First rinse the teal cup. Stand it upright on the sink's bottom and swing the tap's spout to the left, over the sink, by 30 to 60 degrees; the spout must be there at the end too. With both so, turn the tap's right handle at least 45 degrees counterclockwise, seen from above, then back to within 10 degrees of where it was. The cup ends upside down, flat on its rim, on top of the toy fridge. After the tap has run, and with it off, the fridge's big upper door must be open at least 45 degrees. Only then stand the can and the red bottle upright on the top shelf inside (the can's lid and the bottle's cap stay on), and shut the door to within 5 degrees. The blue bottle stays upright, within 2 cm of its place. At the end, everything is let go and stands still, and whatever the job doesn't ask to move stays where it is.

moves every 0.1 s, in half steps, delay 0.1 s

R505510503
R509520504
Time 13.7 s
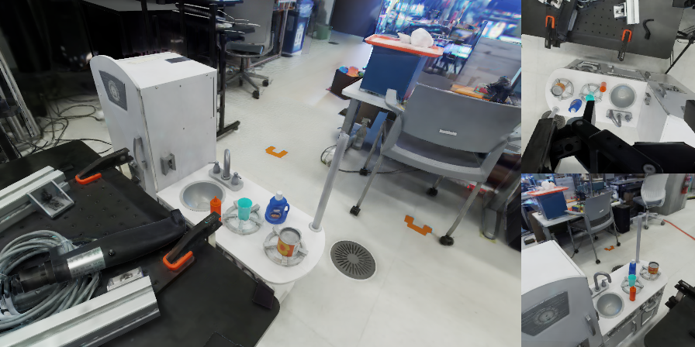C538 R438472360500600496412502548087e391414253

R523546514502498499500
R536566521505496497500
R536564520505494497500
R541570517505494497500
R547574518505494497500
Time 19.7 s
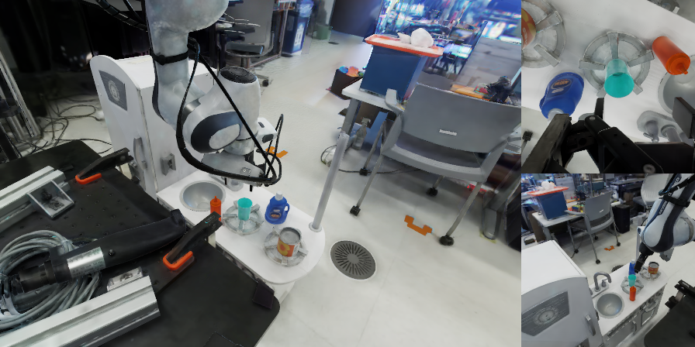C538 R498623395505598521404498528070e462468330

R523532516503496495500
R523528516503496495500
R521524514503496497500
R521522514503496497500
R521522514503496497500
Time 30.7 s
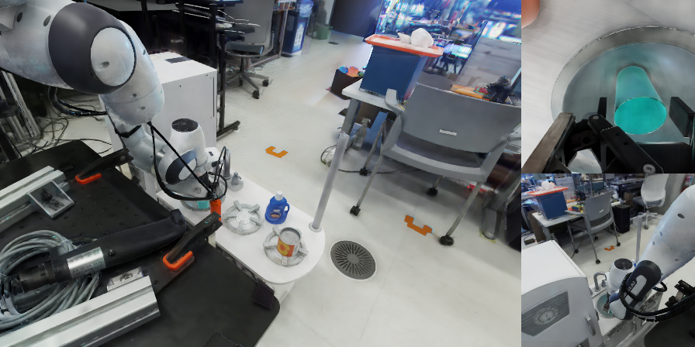C538 R465669429507597523403500526064e433521345

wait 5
R499490498
R499482498
R500456494
R500430492
R500396485
R497372479
R493358471
R489352462
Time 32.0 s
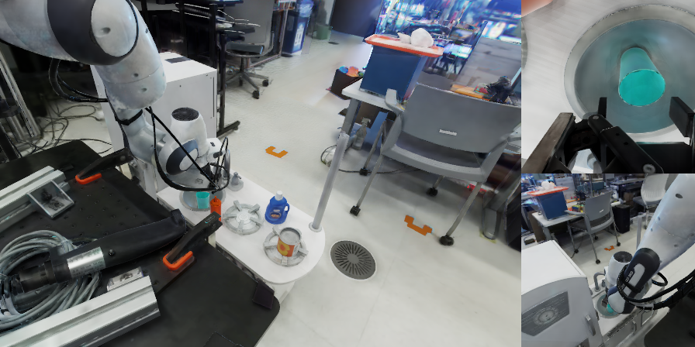C538 R468659430508597524404501527064e435512348

R494360457497492503500
R501370455497488503500
R519390457497480503500
R537406462497472503500
R553426468497464503500
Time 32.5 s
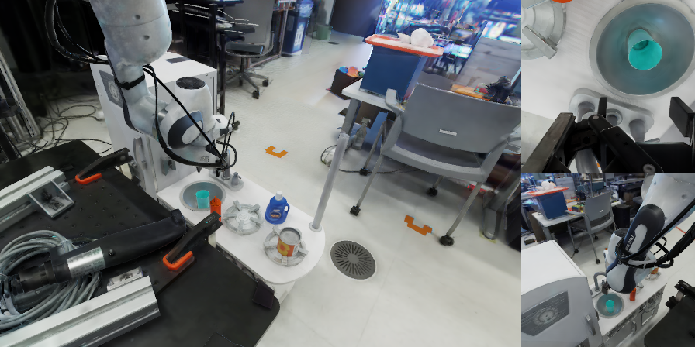C538 R473638429507597524403501524064e440491349

R565442473497460503500
R544458480497468503500
R537468493499470504500
R529476509500468502500
R513488528500470502500
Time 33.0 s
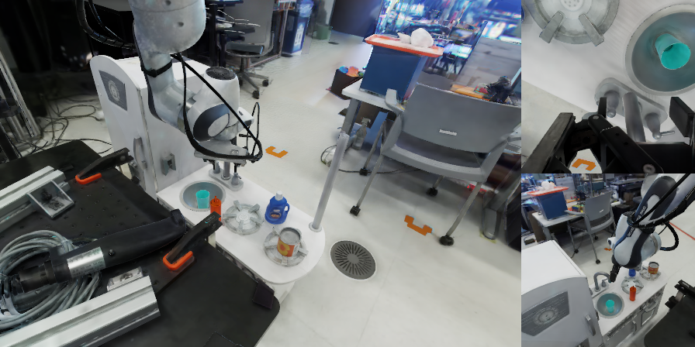C538 R486631425502597524400501507064e452485342

R506498541502476500500
R491514551502482500500
R477530558502488500500
R463534555502490500500
R457530549502492499500
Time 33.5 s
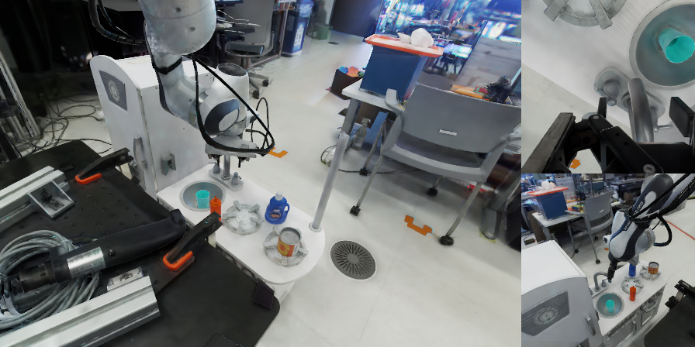C538 R487631431499597523400499498064e454489341

R446522540502494499500
R443512531
R457504522
R462500519
R468498519
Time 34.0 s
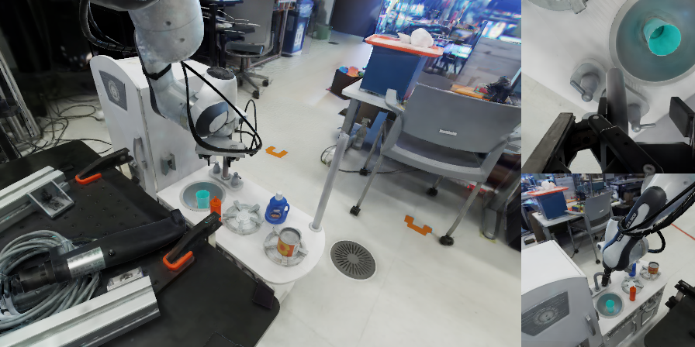C538 R479635436497597523400498496064e450493344

R469500517501500496500
R476500514
R478500515501502494500
R482498516501504494500
R481498518503504495500
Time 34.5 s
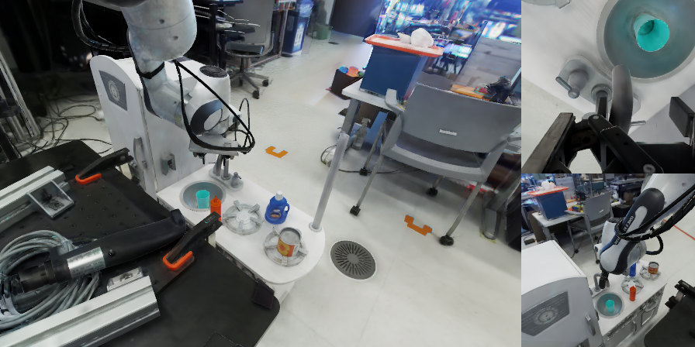C538 R474635437497597522400498497064e447493345

R482496522503504497500
R482496522503504497500
R484498521503504497500
R487500517
R490500514
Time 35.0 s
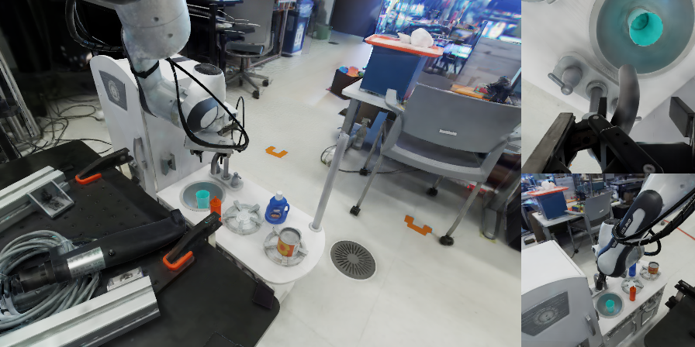C538 R472635439498597522400498500064e445494346

R495500511
R496500509
R496500509
R496500509
R496500507
R497498505
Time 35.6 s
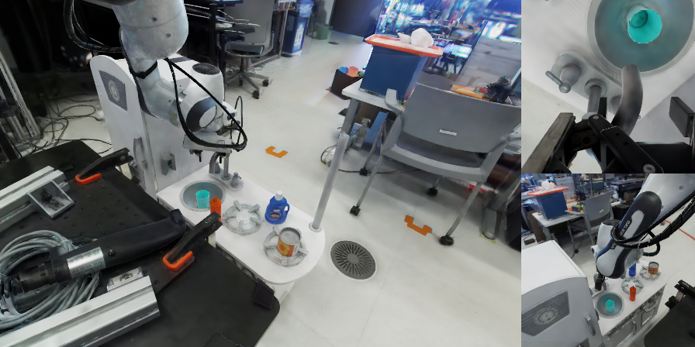C538 R471635440499597523400499500064e444494347

R499498504
hold
hold
hold
hold
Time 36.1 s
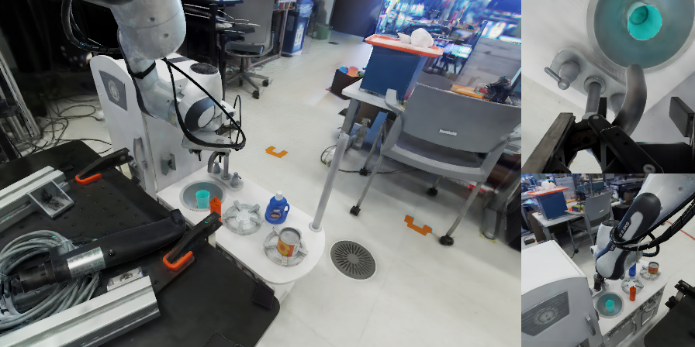C538 R471635441500597524400500500064e443494347

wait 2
R508488484
R516478471
R509454457
R497430446
R486416434496490501500
R480412425491482502500
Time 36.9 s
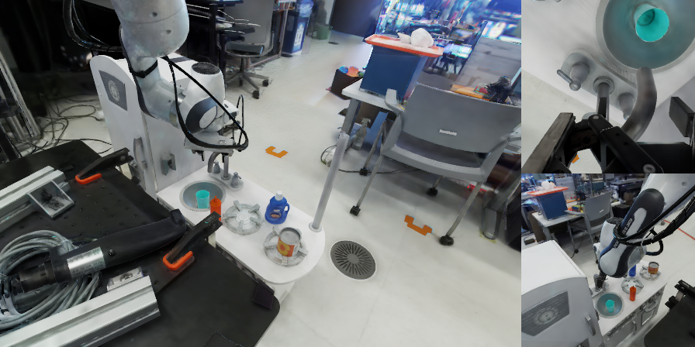C538 R474632439502597525400501502064e445490346

R482428407485468500500
R486446393481456501500
R493468381477446500500
R497482375475442500500
R504496377475444500500
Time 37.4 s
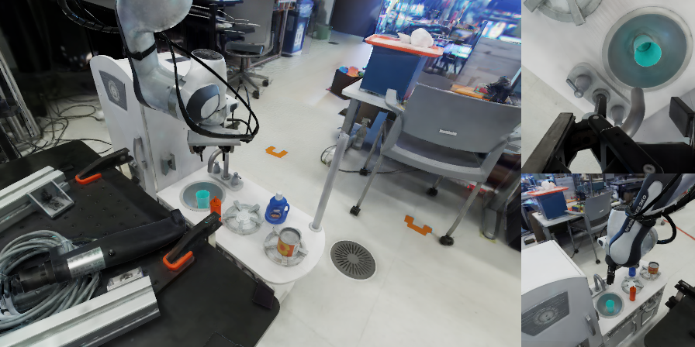C538 R475625426500598518401503483064e448478343

R506502386478450498500
R504504402480456499500
R503502416482462499500
R502500428484468498500
R503496439486472498500
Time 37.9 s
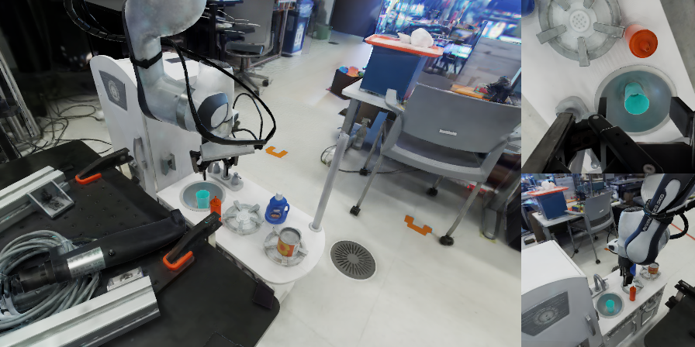C538 R479629410499600508409502460064e453475340

R501494447488476499500
R500492452490478499500
R499492456492482500500
R500492461492482500500
R499492463492484500500
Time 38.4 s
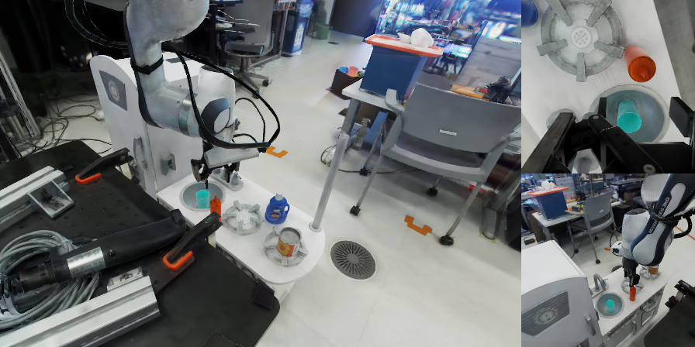C538 R481631405500600504413502451064e454475339

R499492463492484500500
R499492465492486500500
R495490470493488502500
R494488476493490502500
R493488480493490502500
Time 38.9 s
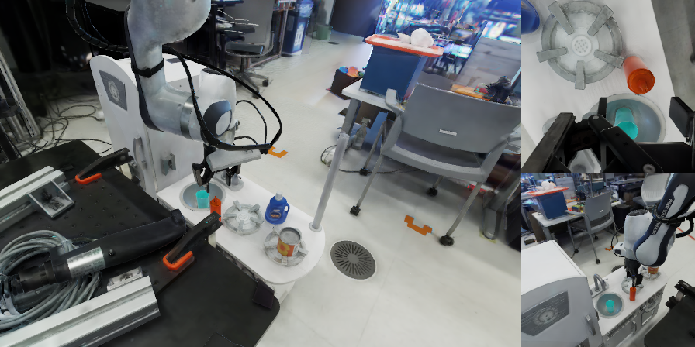C538 R482632402501600502415502448064e454475339

R491488479495490503500
R492486482496490501500
R492486483496494501500
R493486488
R493488494
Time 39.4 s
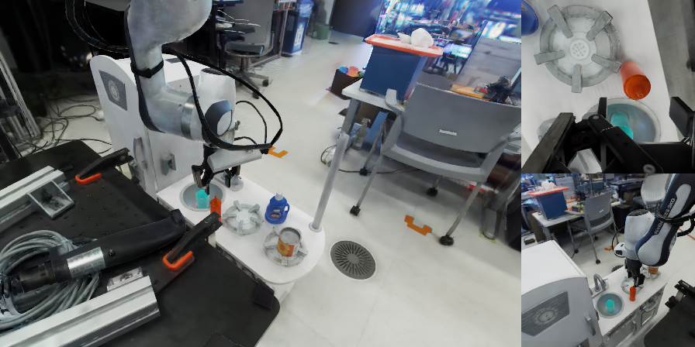C538 R482632400501600500417501445064e455475338

R494490499
R496496499
hold
hold
R501504502
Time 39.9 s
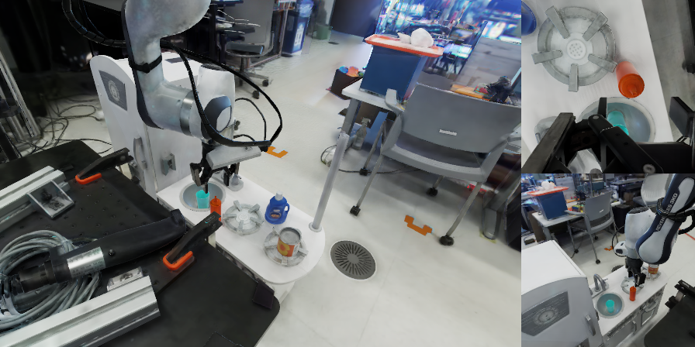C538 R481630399500600499417500444064e455473338

R501504502
R501504504
R501504504
R501504504
R501504504
R501504504
R501512504
R501520504
R501542502
R501564504
R502578507
R506580510
R509574513
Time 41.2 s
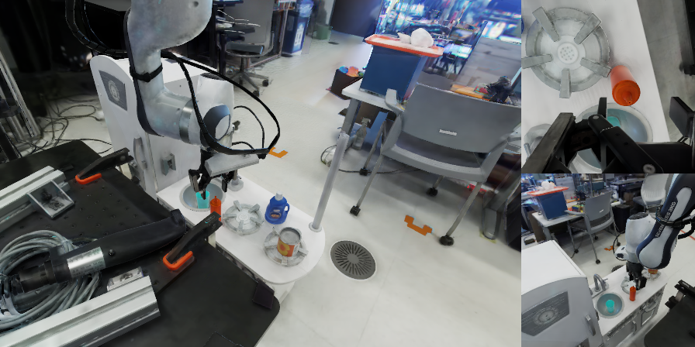C538 R479636397499600498417498444064e455477339

R513556516
R514546516
R514540516
R514536516
R513536514
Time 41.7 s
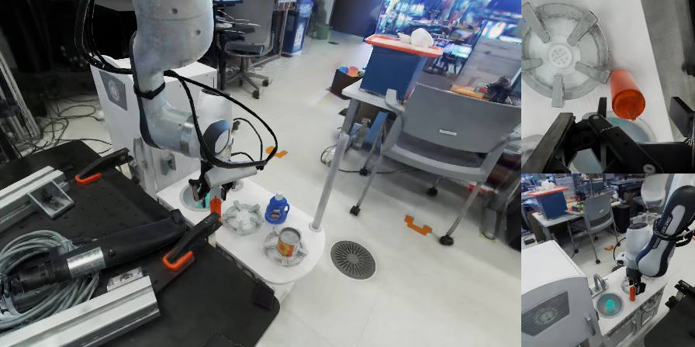C538 R479644397498600498417498445064e456485339

R512536511
R512536511
R512534511
R512528511
R512522511503498497500
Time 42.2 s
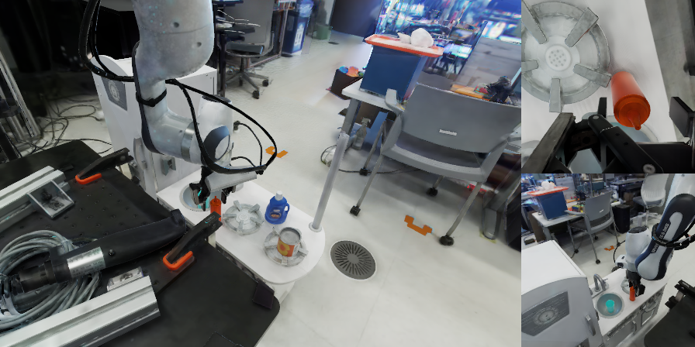C538 R479648397498600498416497445064e456488340

R512518511503498497500
R512514511503498497500
R510514509
R508514508
R507512506
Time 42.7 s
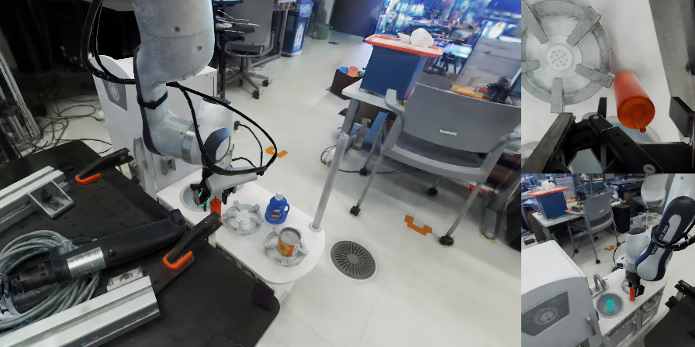C538 R480649398498600499416498445064e456490340

R507510504
R505506503
R504502501
hold
hold
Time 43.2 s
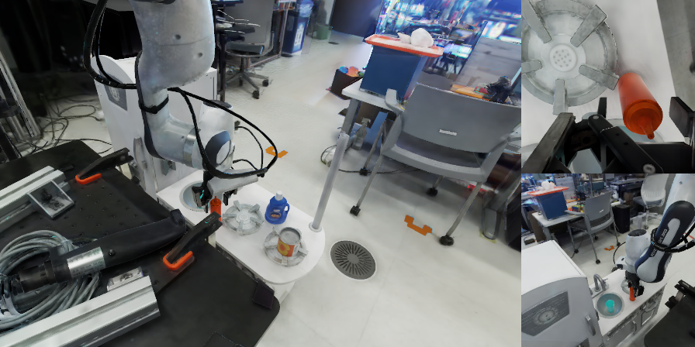C538 R481651399499600500417499445064e456492340

hold
hold
hold
hold
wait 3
R498496500500500500460
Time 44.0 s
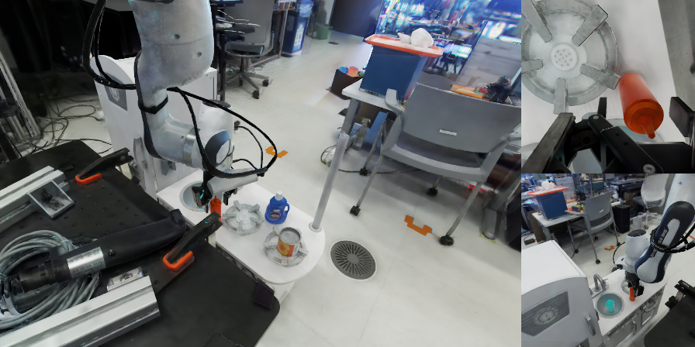C538 R481651399500600500417500444064e455492340

R498496500500500500460
R498496500500500500460
R498496500500500500460
R499496498500500500460
R499498498500500500467
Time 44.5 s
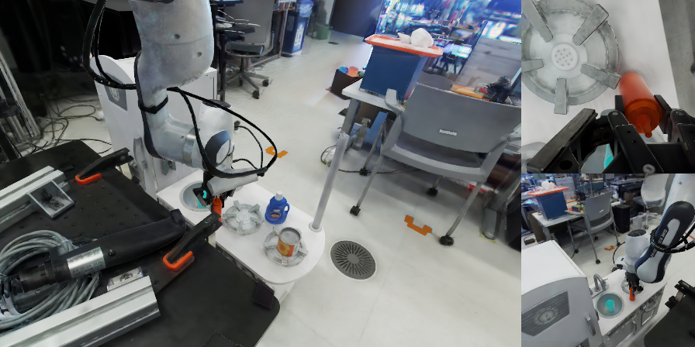C538 R481651399500600500417500444034e455492340

R499498498500500500467
R497498497500500500467
R497498497
R497498497
R499498498
hold
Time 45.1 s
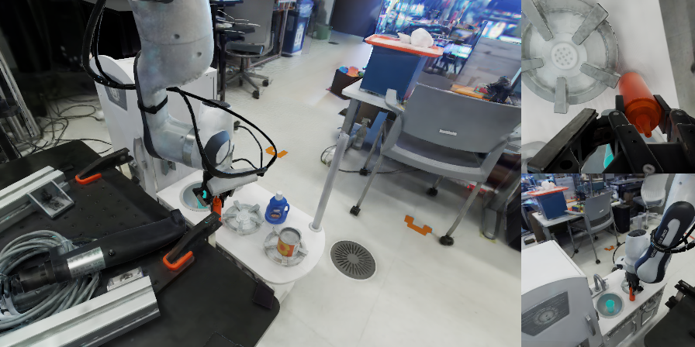C538 R480651399500600500417500444033e455491340

R500488498
R500480498
R502456500
R503436503
R515420520505492495490
R528412536511484490490
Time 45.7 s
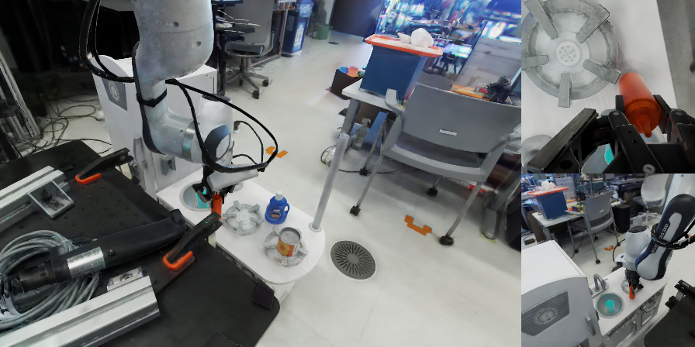C538 R481646400501600501417501444033e455487340

R536422553516476487490
R540436562516470486490
R536452561516470486490
R528464569516468486490
R523472578517468484490
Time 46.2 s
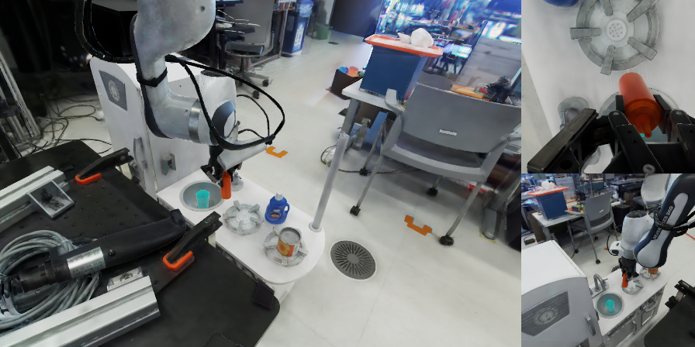C538 R487632411508599511426513434033e455479339

R520476584517468484490
R518486567512476486490
R515492564511480488490
R514496559511482490490
R514500557511484490490
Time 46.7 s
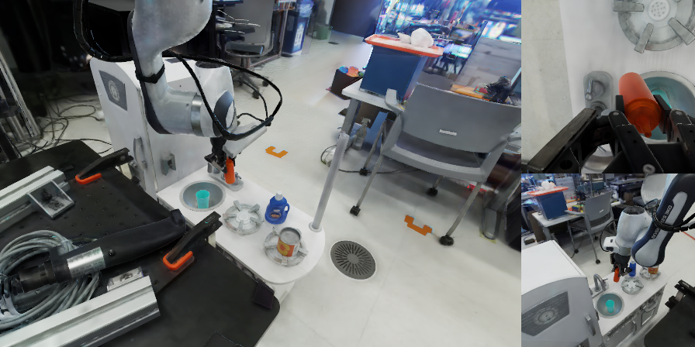C538 R488626421513597521438524425033e453479341

R515504553508484492490
R514510549508486492490
R513512545508488494490
R512514540508490494490
R513514538506490493490
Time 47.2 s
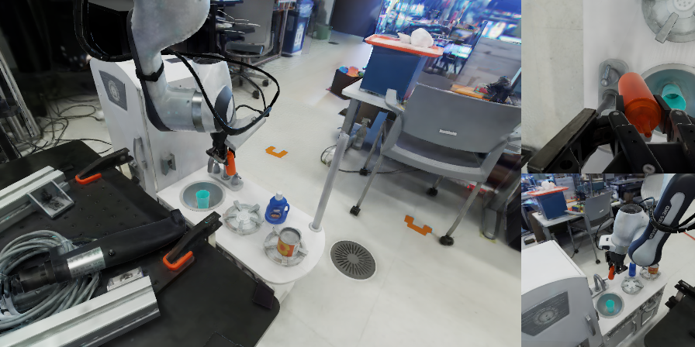C538 R488623428514595526445530422033e452479341

R513514538506490493490
R515514539506492493490
R514516533505494495490
R516518525505494497490
R515518520503496497490
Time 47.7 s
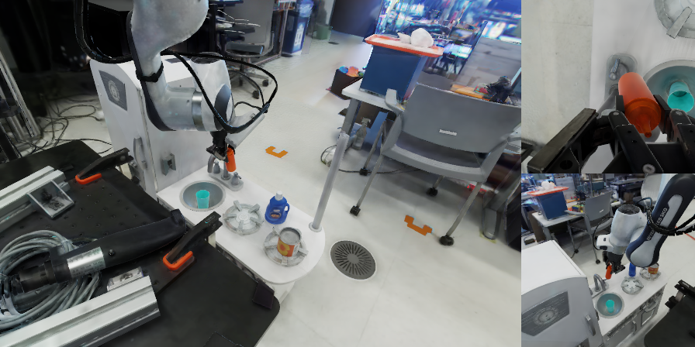C538 R487623431515595528448532421033e451480342

R516518518503496497490
R516516518
R516516518
R514514516
R513510516
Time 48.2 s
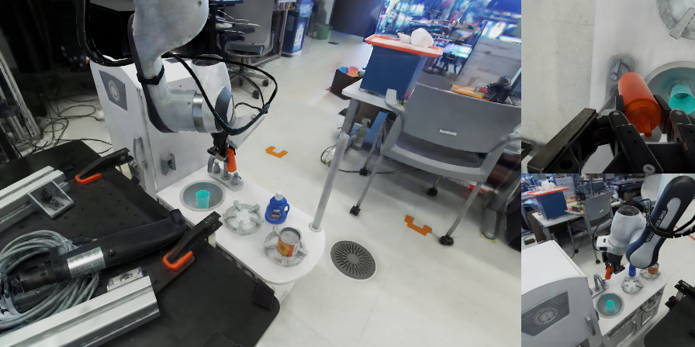C538 R488624432516595529449532420033e451482342

R509502513
R508496508
R503494503
R500494500
R499496496
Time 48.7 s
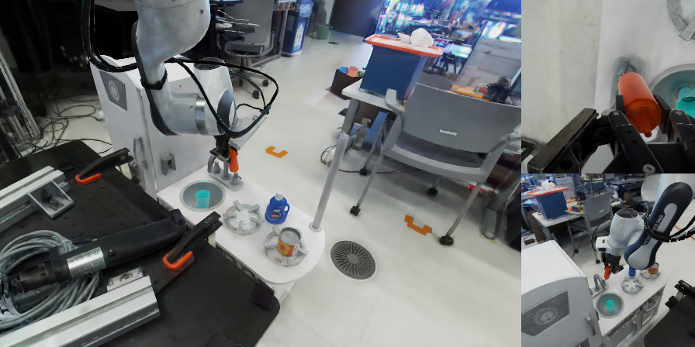C538 R490625434517594530450534420033e451485342

R497498495
R497498495
R497498495
R497498497
R495498497
R495498497
R495498497
R495502497
R495506497
R496518499
R498530500
R498546501
R501560504
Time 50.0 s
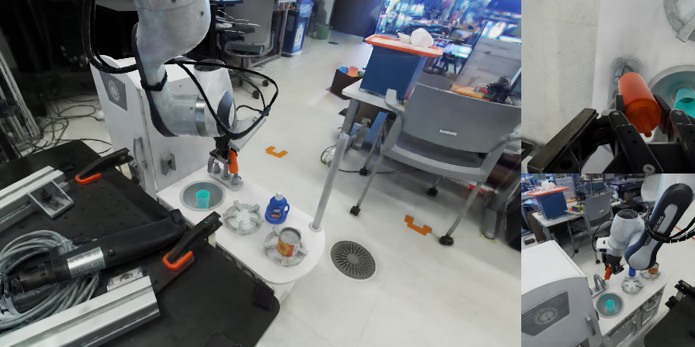C538 R489627433516594529450533420033e451486342

R505564512
R508566517
R510560519
R510556519
R510540519
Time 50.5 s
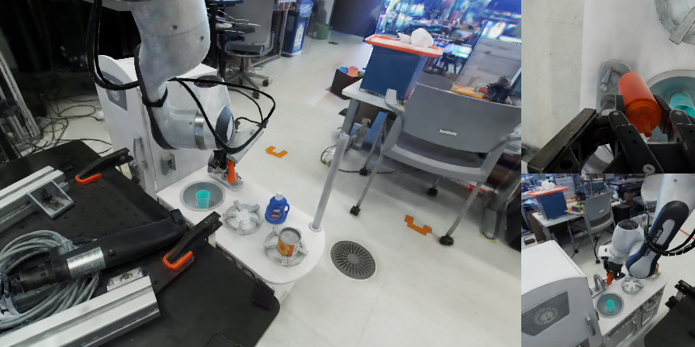C538 R488636431515595528449532420033e451494343

R510526519
R510514519
R510508519
R517506515
R525506508
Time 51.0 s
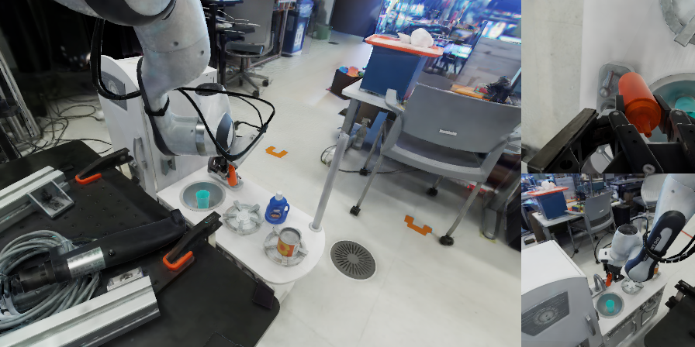C538 R489640433516594530450534420033e451499342

R530504505
R534504503
R526504503
R523502506
R518502509
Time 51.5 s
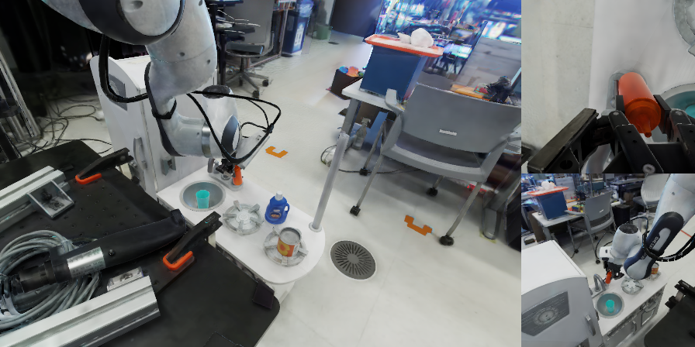C538 R494640434517594531450535421033e453502341

R516502510
R513502514
R511502513
R511504515
R507504512
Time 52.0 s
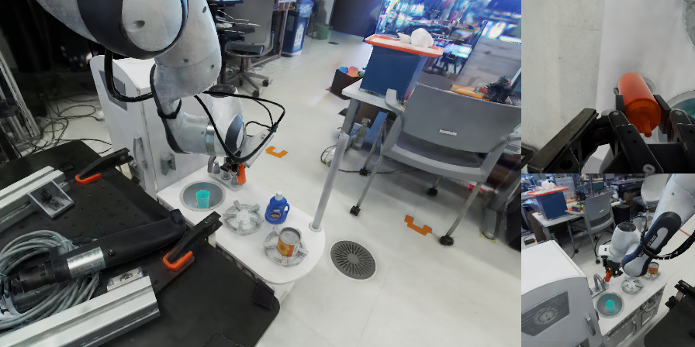C538 R498640436517594531450535421033e454505339

R504504509
R501504504
R498504501
R496502499
R494502499
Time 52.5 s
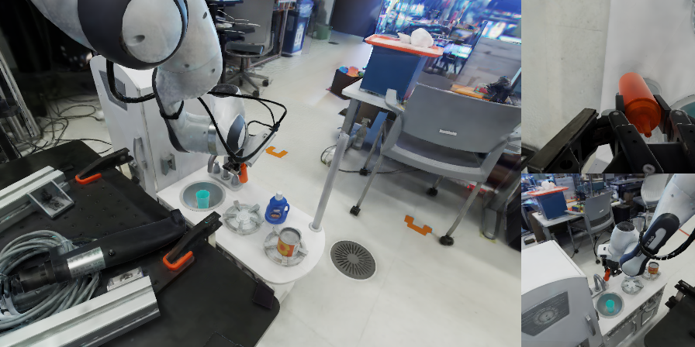C538 R499640438517593531450535421033e454507339

R496502499
hold
hold
hold
hold
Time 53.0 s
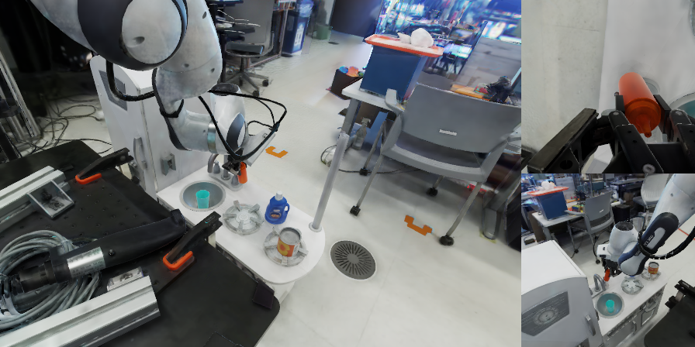C538 R498640438516594530450534420033e454507339

hold
R499486498
R499470496
R499452498
R497434497
R490436508
R481444518
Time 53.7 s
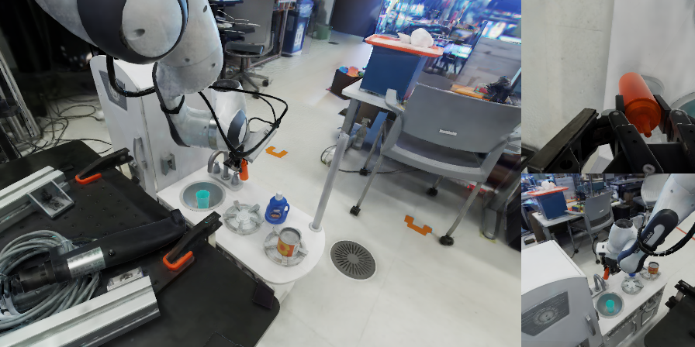C538 R499637439517594531450535421033e454505339

R474462530
R468478537
R469486548
R476490556
R485496544
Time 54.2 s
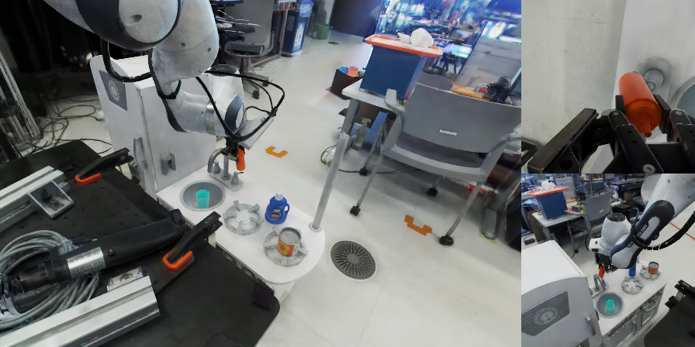C538 R495631446515594530450533420033e452503341

R495502528
R503522513
R505538505
R505546503
R502546507
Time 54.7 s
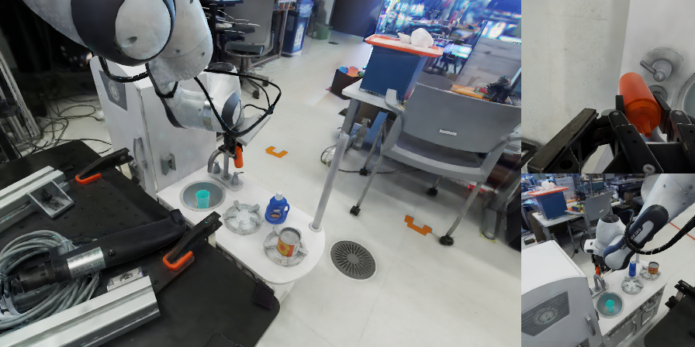C538 R494633450515594529450533420033e449508342

R502542509
R501538511
R501524513
R501512513
R501502513
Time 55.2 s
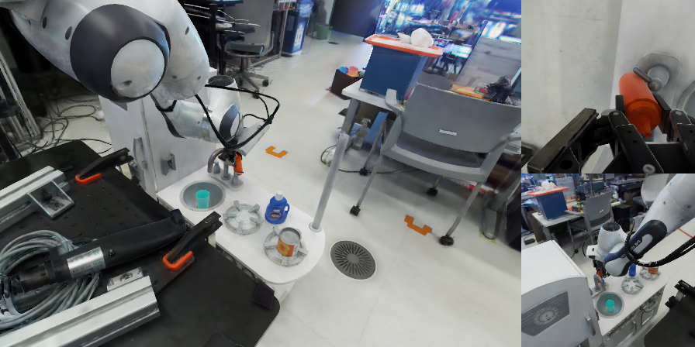C538 R494641449515594529449533420033e447517340

R501498513
R509496506
R514496502
R520498495
R524500487
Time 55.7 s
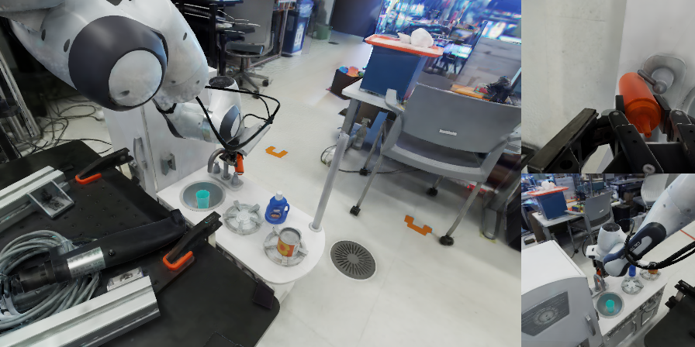C538 R495641450516594530449534420033e447519340

R525500482
R524500477
R515500483
R507500481
R501500480
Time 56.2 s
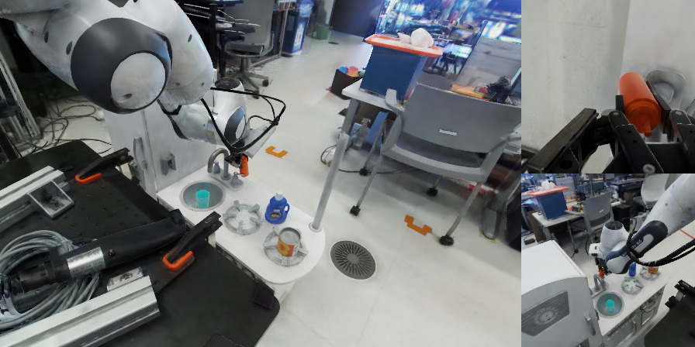C538 R500641448517594529449534421033e448520339

R499500479
R498496477e512454509
R497492472e514446512
R497490470
R496486474
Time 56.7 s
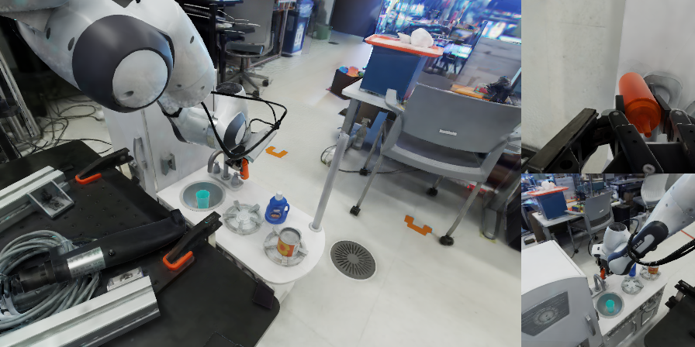C538 R500642446516594531449534421033e449519338

R498486477
R499486481
R498486483
R500486485
R500488485
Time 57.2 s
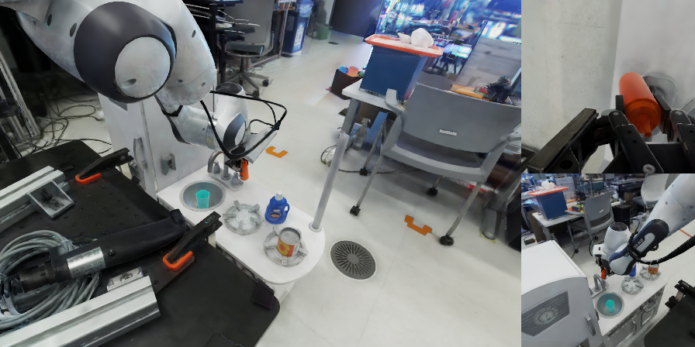C538 R500642444516594531449534421033e450516339

R496492484
R486504480
R479516478495500505490
R475524477495500505490
R480524482
